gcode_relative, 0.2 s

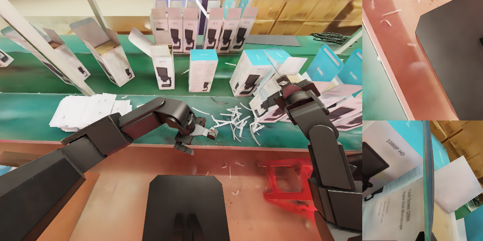R 567 -377 282, 95 -24 -21, 3 -59 80, 2. L 374 -29 164, -21 -42 -88, -90 44 0, 99. Base. Camera 218 25 600, 50 2 -86, 1 -100 -1

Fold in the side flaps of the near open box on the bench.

T1 G91 G1 X0.3 Y3.2 Z-2.8 A-0.7 B-0.7 C-0.1 S0.0
